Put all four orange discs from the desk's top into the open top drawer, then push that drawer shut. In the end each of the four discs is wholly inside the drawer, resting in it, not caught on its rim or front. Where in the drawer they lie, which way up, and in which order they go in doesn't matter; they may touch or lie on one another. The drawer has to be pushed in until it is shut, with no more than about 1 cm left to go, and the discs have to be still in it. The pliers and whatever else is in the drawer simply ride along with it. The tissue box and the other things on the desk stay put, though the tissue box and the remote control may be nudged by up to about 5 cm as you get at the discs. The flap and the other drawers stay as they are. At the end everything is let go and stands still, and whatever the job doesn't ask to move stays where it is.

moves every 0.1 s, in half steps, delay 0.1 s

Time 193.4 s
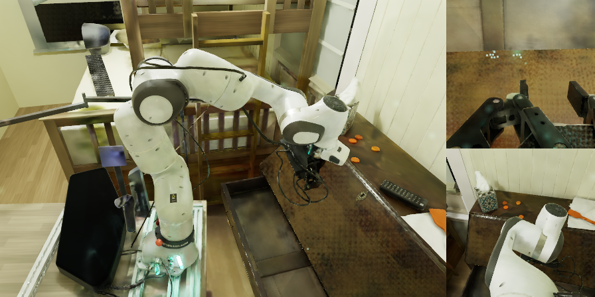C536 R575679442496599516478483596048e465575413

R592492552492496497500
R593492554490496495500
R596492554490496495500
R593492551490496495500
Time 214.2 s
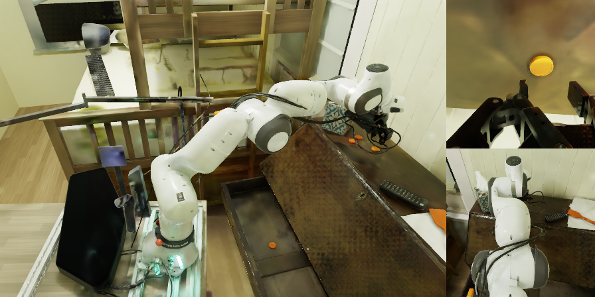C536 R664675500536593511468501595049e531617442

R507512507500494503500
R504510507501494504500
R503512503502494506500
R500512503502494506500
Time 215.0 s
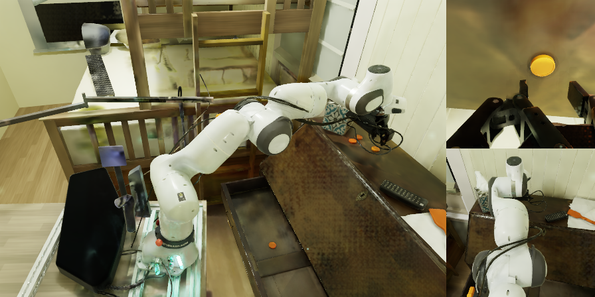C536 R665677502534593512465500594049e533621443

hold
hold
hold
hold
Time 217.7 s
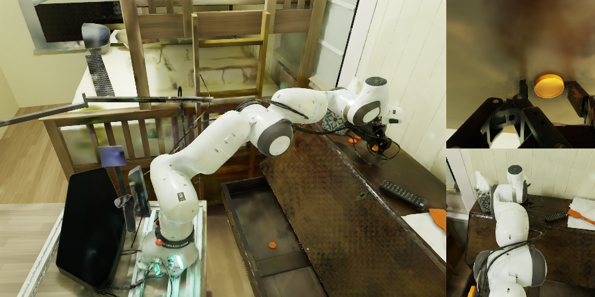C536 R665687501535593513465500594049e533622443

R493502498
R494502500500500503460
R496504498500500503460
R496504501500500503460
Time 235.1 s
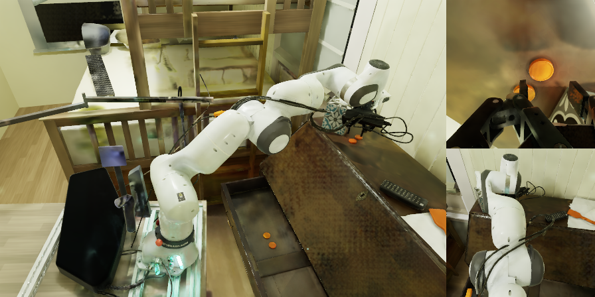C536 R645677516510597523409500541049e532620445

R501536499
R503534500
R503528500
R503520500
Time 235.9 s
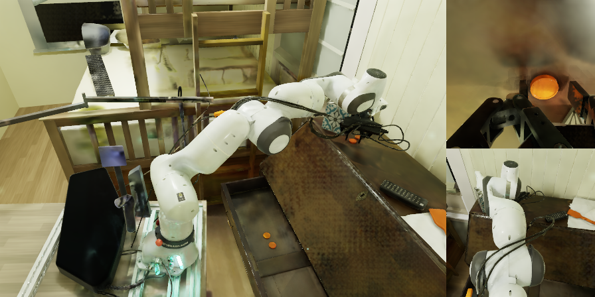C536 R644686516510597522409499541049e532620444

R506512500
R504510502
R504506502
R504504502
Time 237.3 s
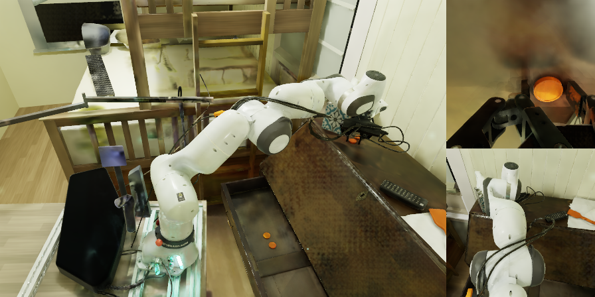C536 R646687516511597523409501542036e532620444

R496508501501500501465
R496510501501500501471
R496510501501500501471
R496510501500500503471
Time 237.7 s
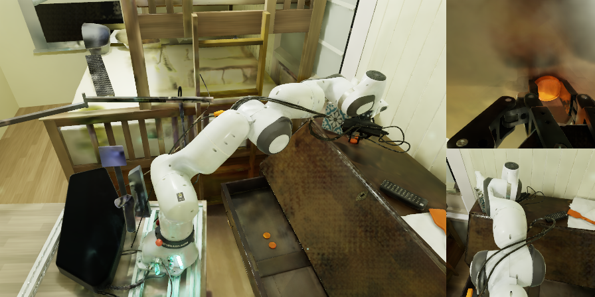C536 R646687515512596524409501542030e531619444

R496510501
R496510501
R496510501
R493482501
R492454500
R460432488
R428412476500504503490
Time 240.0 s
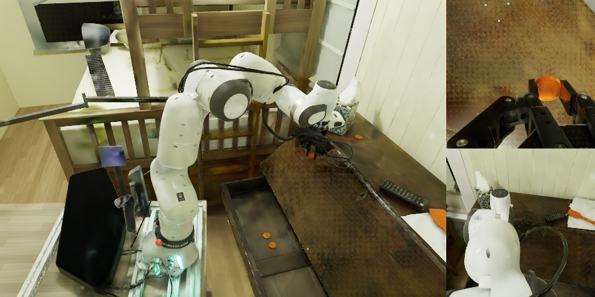C536 R594696496506599513422497563030e497583430

R446542470494524500490
R449540470494524500490
R451542472496524498490
R453542472496524498490
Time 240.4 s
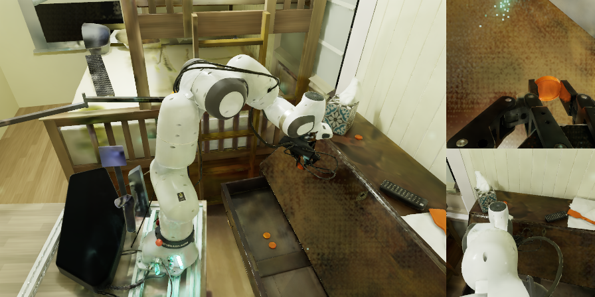C536 R584706491505599509428497569030e495582429

R455540473496522498490
R455542473496522498490
R455542476496520498490
R457542476496520498490
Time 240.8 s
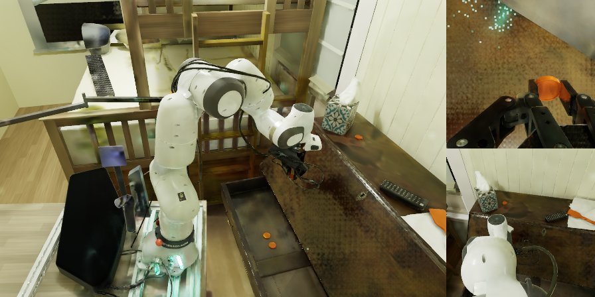C536 R576715487504600507433498574030e494582429

R457542476496520498490
R459544478497518497490
R460544479497518497490
R464550481497514497490
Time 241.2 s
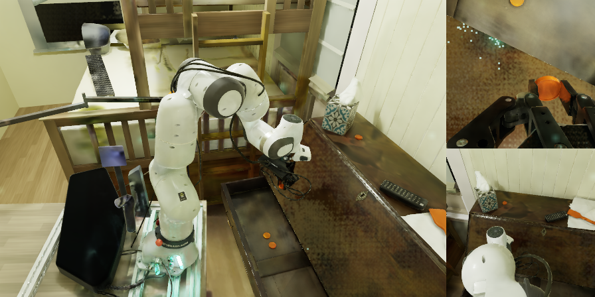C536 R565726482503600504439499579030e494582430

R467556484499512496490
R472562487500510497490
R478570490500510497490
R482576492500508497490
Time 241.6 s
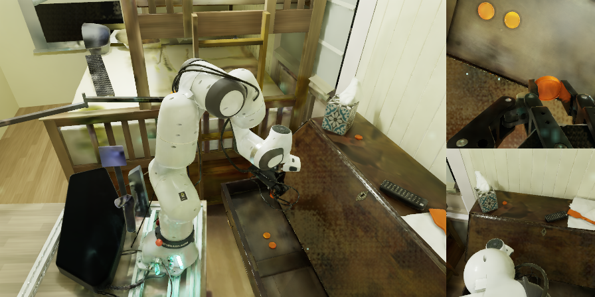C536 R558734478503600503440499580030e495583431

R488578495500508497490
R492582497500508497490
R497586497500506497490
R503588500500506497490
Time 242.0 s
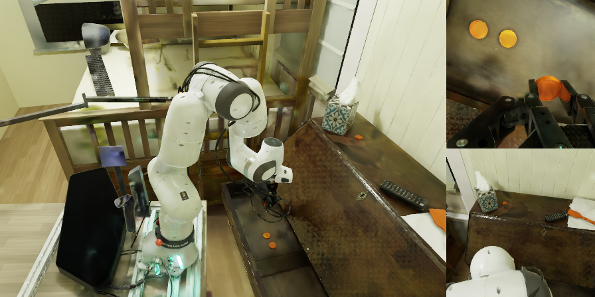C536 R551746475503600503441499581030e502587435

R507592502500506497490
R514596504500506497490
R518594505500506497490
R528572510499506496490
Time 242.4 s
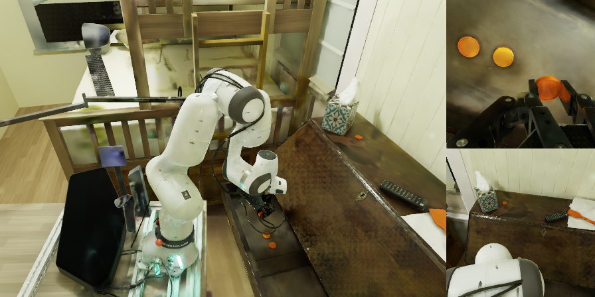C536 R546761472502600504441498581030e511595442

R536564513499506496490
R539556516499506496490
R540552518499506496490
R540548515499506496490
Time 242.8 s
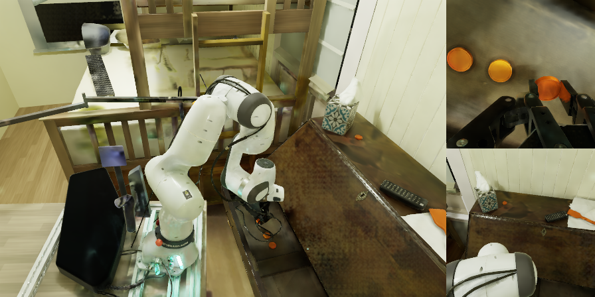C536 R545768472502600503441498581030e516601446

R540542515500506494490
R540536515500506494490
R539532514499506496490
R537530515499506496490
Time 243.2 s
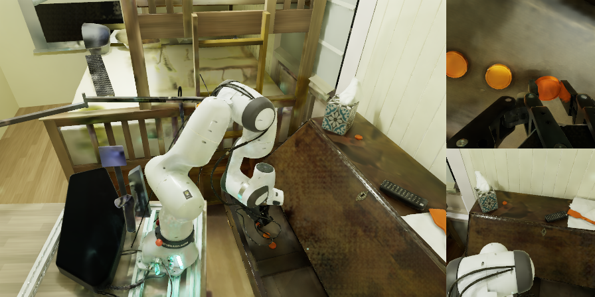C536 R545773472502600504441498581030e519606449

R537530515499506496490
R537528515498506494490
R539524514498506494490
R539518514499506493490
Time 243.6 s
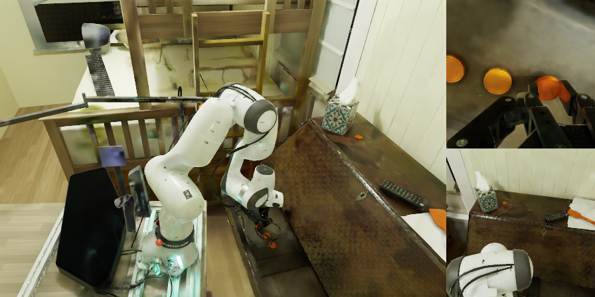C536 R545776472502600503441498581030e520608450

R537512515500506494490
R539510514499506496490
R539508514499506496490
R539508514499506496490
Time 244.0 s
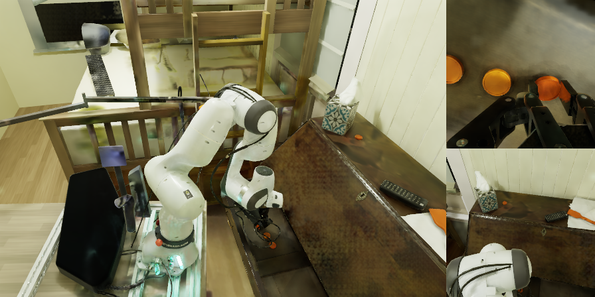C536 R546776472503600504441499581030e520610451

R531508510
R519508507
R508506503
hold
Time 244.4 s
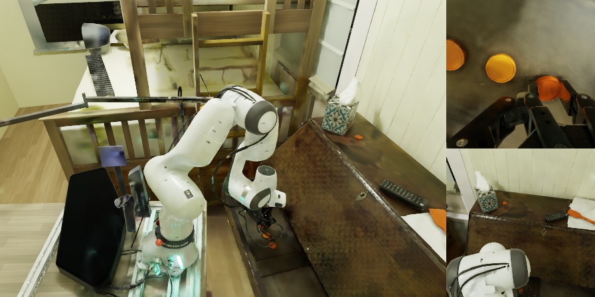C536 R550778474505600504443500582030e521611452

hold
R497500497
R497500497
R497500497499500501518
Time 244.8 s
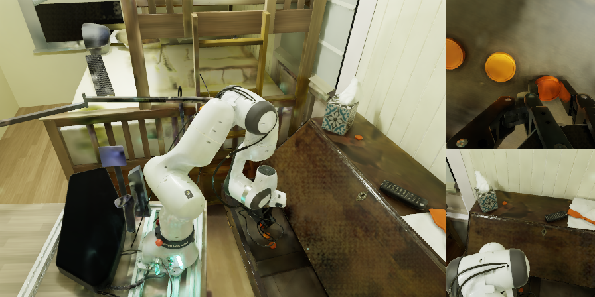C536 R551778474505600504443500582030e521611453

R497498497499500501518
R497498497499500501519
R497498497499500501511
hold
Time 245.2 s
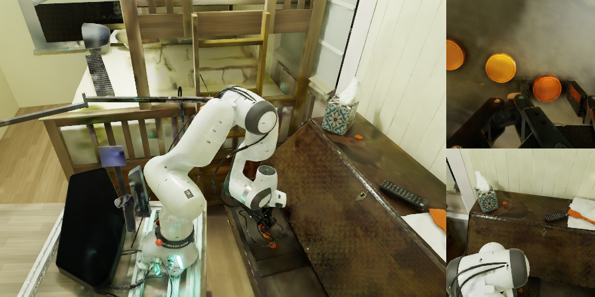C536 R550778474504600503443500582048e521611453

hold
hold
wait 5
R500470503
R500442503
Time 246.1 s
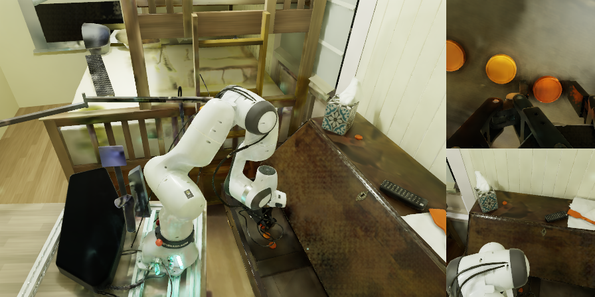C536 R550778473504600503443500582049e520610452

R502402506
R502370506
R505350506
R507342505
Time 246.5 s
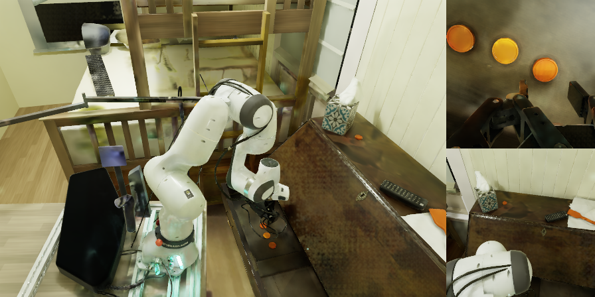C536 R553767475505600502443501582049e515602448

R517344501
R526350499
R537358499
R545366503
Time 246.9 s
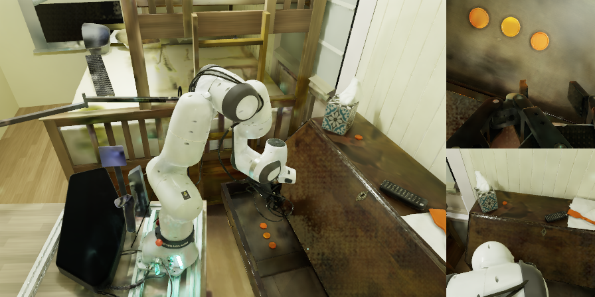C536 R558745477505600501445502583049e504588436

R559376509507490499500
R570384515510484496500
R578392519514478495500
R585398520516474494500
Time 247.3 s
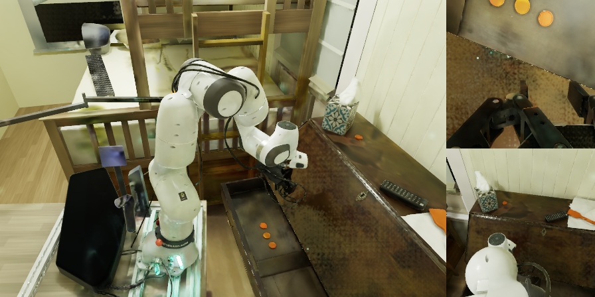C536 R568726478507600504442501581049e494582429

R589400522519470491500
R591402524520466490500
R592402525523464490500
R592402525523462490500
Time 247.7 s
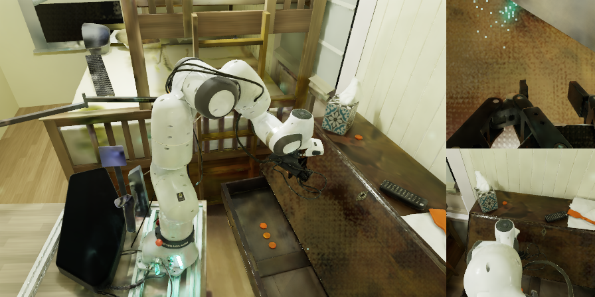C536 R581711481511599513432498573049e490580426

R593400527523462487500
R595400528525460486500
R599404533525460486500
R601408536526458485500
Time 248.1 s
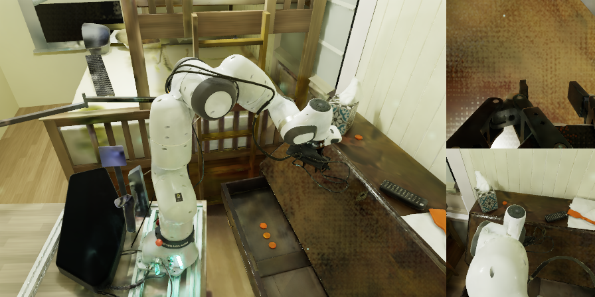C536 R596693484514595527419496558049e490580424

R611418546526460485500
R617430554526460485500
R616452560523464487500
R614468565520468490500
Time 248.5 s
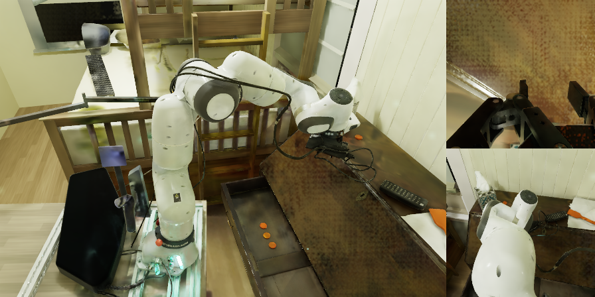C536 R609679489515591540409497542049e494581424

R604482563519474491500
R602488567519476491500
R602492570519478491500
R601494568519480491500
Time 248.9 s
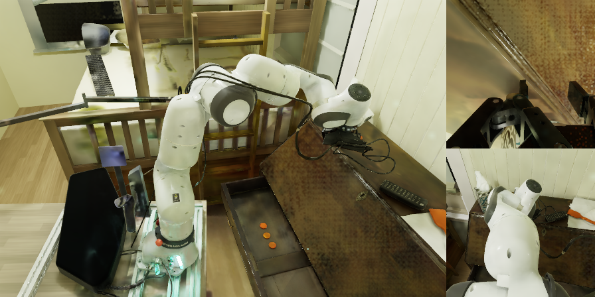C536 R619676495514588545405498533049e503585426

R601500571517482493500
R603504574516484494500
R599506572514486495500
R601510574512490495500
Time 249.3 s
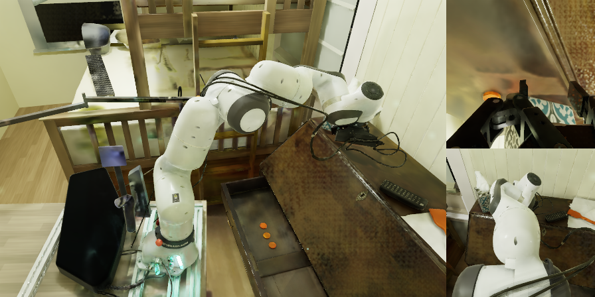C536 R631674506512585551403499525049e514593430

R601512574509492495500
R597514569507496496500
R580514554506498498500
R574512547
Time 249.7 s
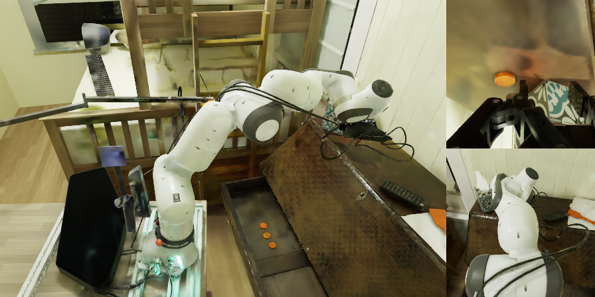C536 R640674515512584553402500522049e523603434

R567512539
R563508535
R559510530
R552510526
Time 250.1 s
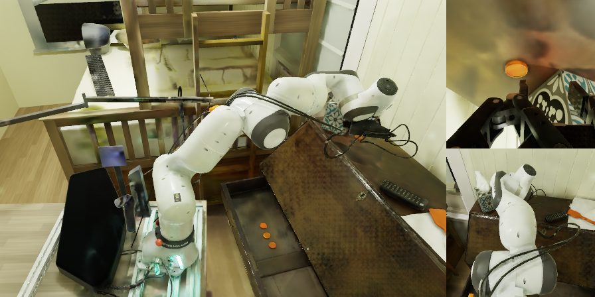C536 R645675519511584554402499521049e528609436

R548512521
R546512518
R544512517
R543512515
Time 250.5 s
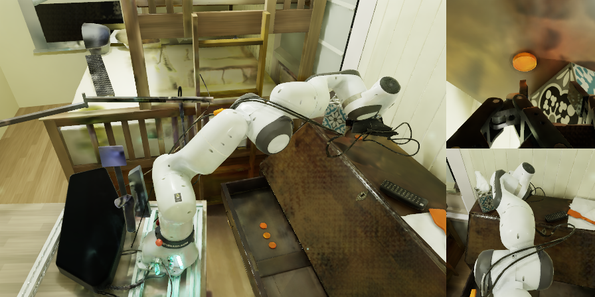C536 R648675522511584554402499521049e531615439

R540512515
R535512509
R531510505
R527510503
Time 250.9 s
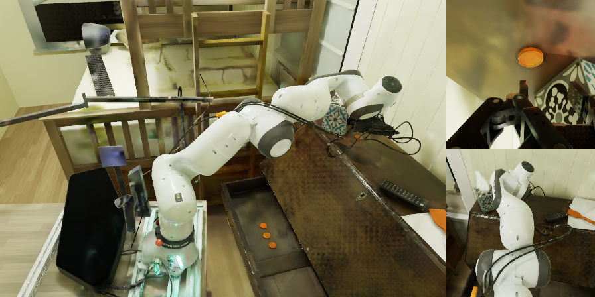C536 R651675524511584554402499521049e533620440

R524510500
R523510498
R523510498
R518510500
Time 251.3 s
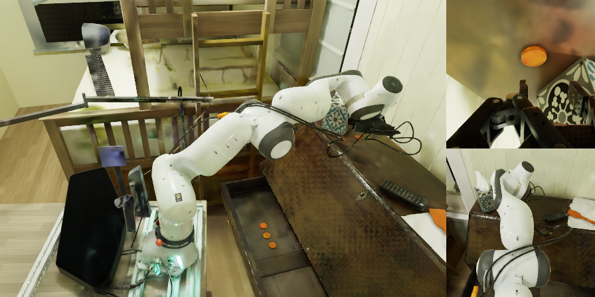C536 R652675524511583554402499522049e534622441

R514506501
R507502502
R504498502
R500496500
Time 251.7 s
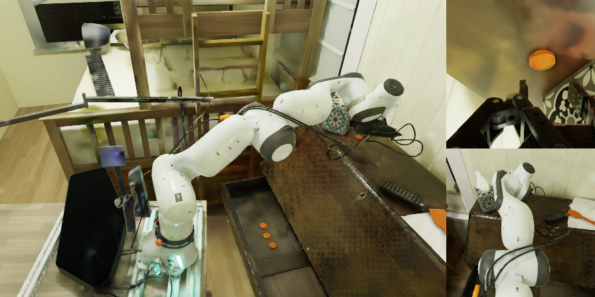C536 R654677524512583555403500522049e535624441

R499496501
R496498501
R496498501
R496500501
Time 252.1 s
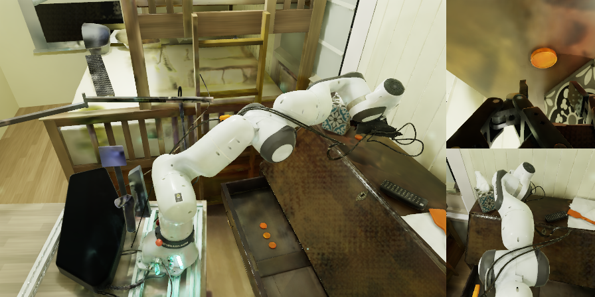C536 R654676524512583555402500522049e535625441

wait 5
R499516499
R499528499
R500536497
R503536497
R506532498
R509528498
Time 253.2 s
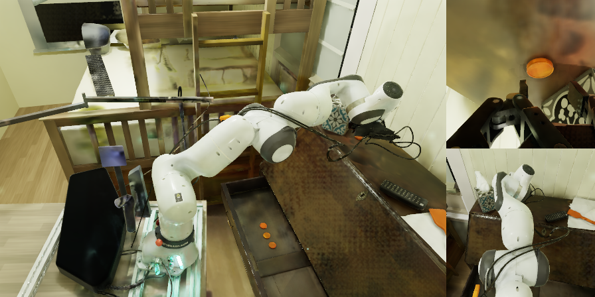C536 R653680524511584554402498522049e535625441

R510524499
R510522499
R510522499503500495500
R510522499503500495500
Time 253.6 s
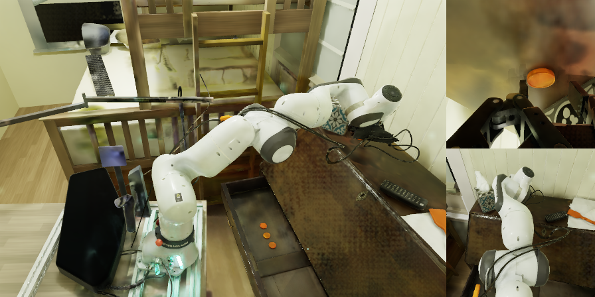C536 R653684524510584553403498523049e536626441

R510516499503498495500
R510510499503498495500
R510506499503498495500
R510504499503498495500
